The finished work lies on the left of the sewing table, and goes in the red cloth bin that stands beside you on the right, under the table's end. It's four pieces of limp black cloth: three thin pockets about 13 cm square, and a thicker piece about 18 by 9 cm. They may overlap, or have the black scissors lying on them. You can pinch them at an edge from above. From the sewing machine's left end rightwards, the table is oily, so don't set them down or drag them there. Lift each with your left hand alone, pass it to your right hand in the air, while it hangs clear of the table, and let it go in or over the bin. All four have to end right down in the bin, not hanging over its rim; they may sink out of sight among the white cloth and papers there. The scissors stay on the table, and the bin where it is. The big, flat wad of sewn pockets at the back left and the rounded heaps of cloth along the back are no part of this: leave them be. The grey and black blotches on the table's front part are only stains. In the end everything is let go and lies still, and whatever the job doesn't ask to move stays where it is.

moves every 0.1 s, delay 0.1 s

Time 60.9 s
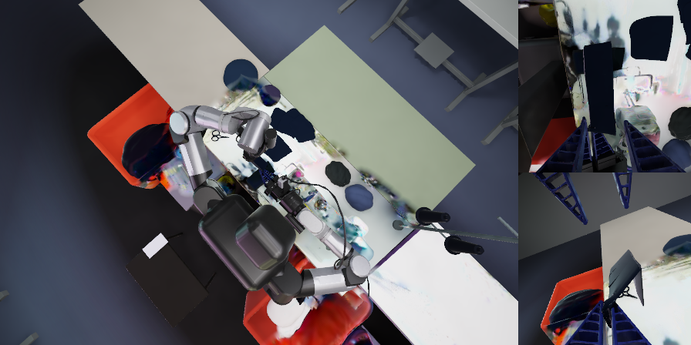C581 R501753295433509574572533561009e592729192 L499737306501600501575499567039e440688326

R515500483503500497491
R518500478504499496491
R525500471504499495491 Le495492496
R530500466505500494491 Le494491495
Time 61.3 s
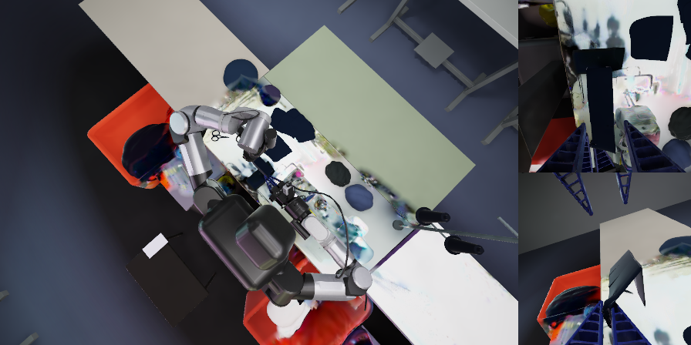C581 R508753287433509574573527563009e592730180 L499737306501600500575499566039e440688326

R536501461506500493491 L502510501
R539501456506500492491 L505520500
R542501454504502493491 L507534501500501500500
R540502453503503493491 L510543501500502500500
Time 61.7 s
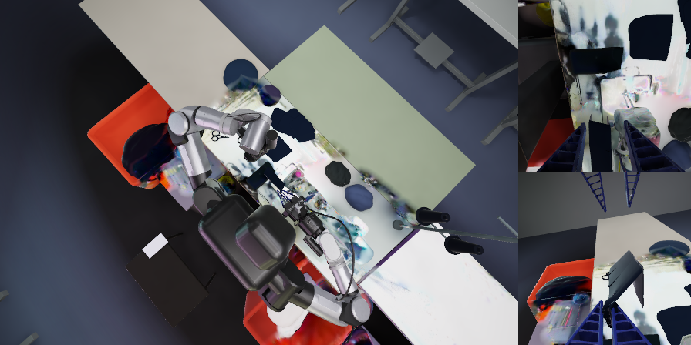C581 R523754269433510574575513565009e586728154 L501742307502600501575498566039e439688325

R539504453501505493491 L510552500499503501500
R538505452499506494491 L511556500499504502500
R535506451498508494491 L511558500500504502500
R536509449496510494491 L511559500500503501500
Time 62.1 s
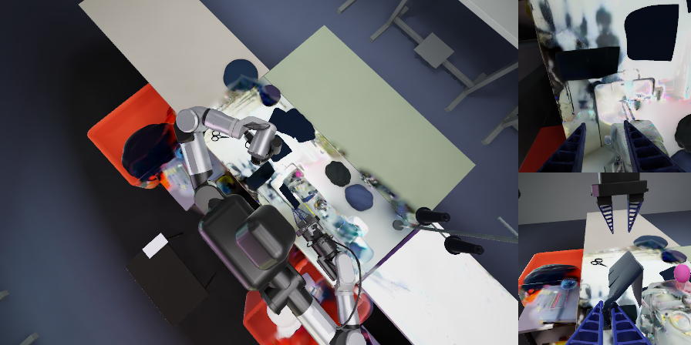C581 R539754250440514579580504560009e574715133 L507764307502600501577497563039e443694328

R538510441494513494491e436489453 L510559500499503502500
R545511433492516493491e421495451 L510558500499503502500
R548516426488520493491e414490458 L511558502499503501500
R542517431487520494491e423485474 L510558503500503502500e518535504
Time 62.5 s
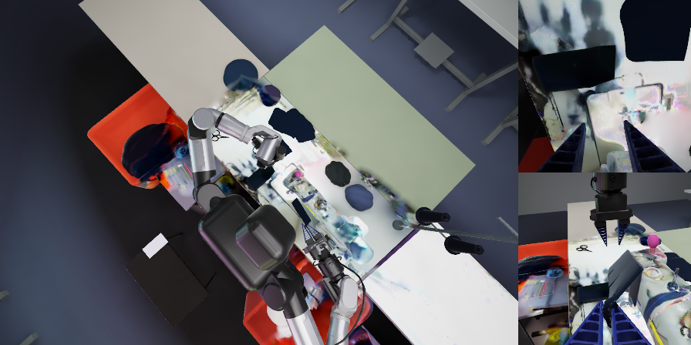C581 R552757231454522586588502547009e554710120 L514788307503600501580497560039e451705331

R529516441489518497492 L508552503500502502500e517535502
R522517444489517499491 L507547501500502501500
R518520443488516500491 L505537504
R515522443488516500491 L502530503500502502500
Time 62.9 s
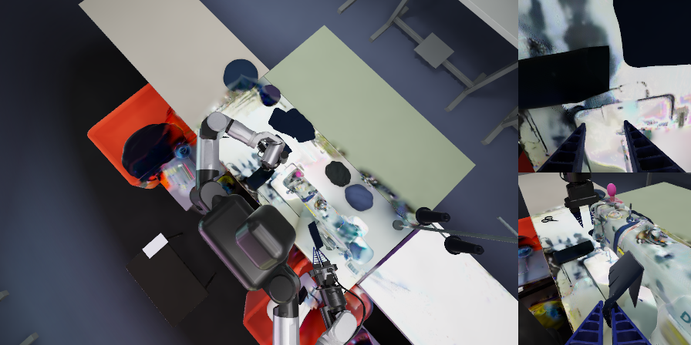C581 R563763208476537590597504524009e530705113 L519806308503600500582497558039e457718332

R511525443487517501492 L501520505
R508526443487516502492 L500514505
R504528444487516503492 L499507505
R501529443487516503492 L497503504
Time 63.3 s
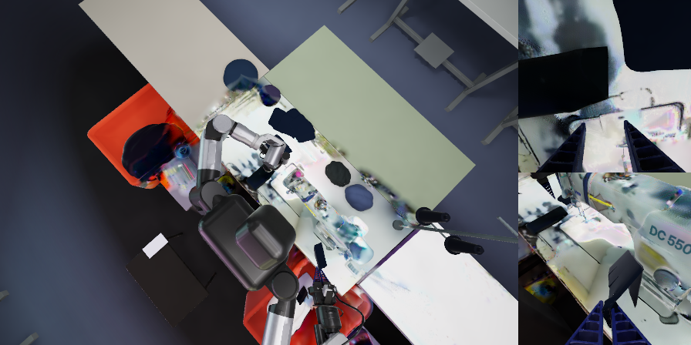C581 R569774182499554584600508497009e514698115 L521815307502600499582499557039e460723331

R499530444487516504492 L497501504
R499530444487516504492 L497501504
R498530444487516504492 L497501504
R498530444487516504492 L497501504
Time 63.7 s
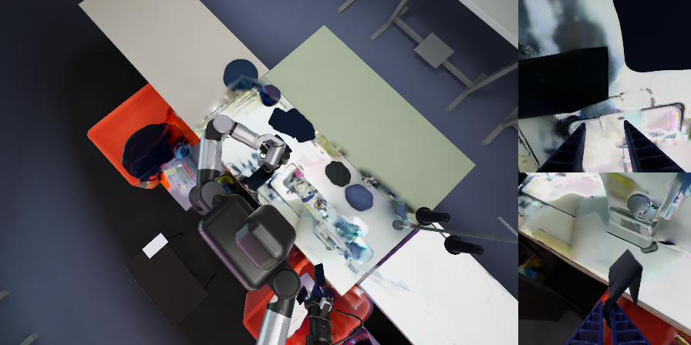C581 R569787158514569571596509472009e508695117 L520816307502600499582499557039e460723331

R498530444487516504492 L499500503
R497530444487516504492 L499500502
R497528449488514504492
R497525454489513504492
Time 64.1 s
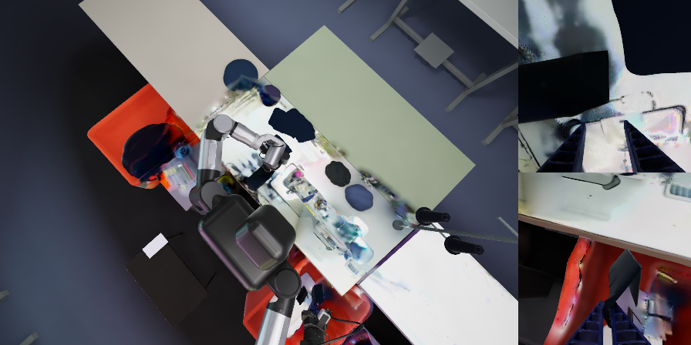C581 R569799135525582552586507449009e507694118 L520816308501600500583499556039e460722331

R498521461491511503492
R497518467492509503492
R498514475494507502492
R498511480495505502492
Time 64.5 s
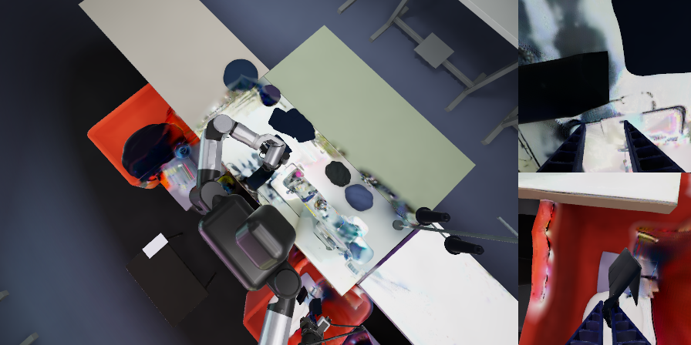C581 R569807120528589537576503435009e509694117 L520816308501600500583499556039e460722331

R499508486496503501492
R500505491498502501492
R499503496
R500501499
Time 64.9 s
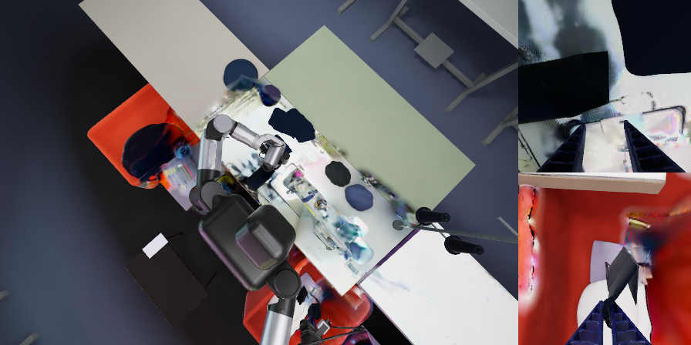C581 R568810114528591531573501432009e511695117 L520816308501600500583499556039e460722331

R500501500
hold
hold
hold
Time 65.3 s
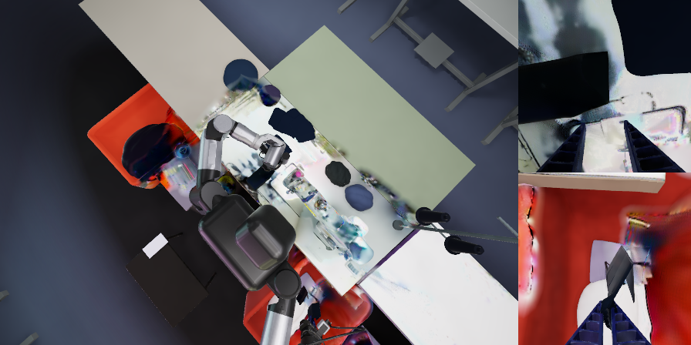C581 R568810114528591531573501431009e511695117 L520816308501600500583499556039e460722331

hold
hold
hold
hold
